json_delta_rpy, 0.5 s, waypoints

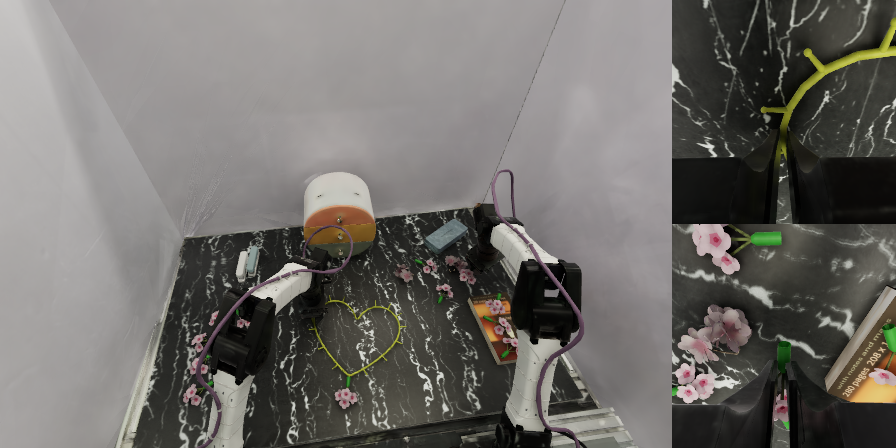R 459 -403 71, 23 -34 -91, -90 -44 -6, 9. L 366 108 14, 13 0 -99, 1 -100 0, 5. Camera -93 58 892, 69 -4 -72, -8 -100 -3

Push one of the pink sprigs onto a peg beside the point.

{"right": {"position": {"x": -113.0, "y": 137.3, "z": 38.3}, "rotation": {"roll": 7.3, "pitch": 9.5, "yaw": 29.9}, "grip": 0.00}, "left": {"position": {"x": 0.4, "y": -0.2, "z": 0.0}, "rotation": {"roll": 0.3, "pitch": 0.0, "yaw": 0.5}, "grip": 0.00}}
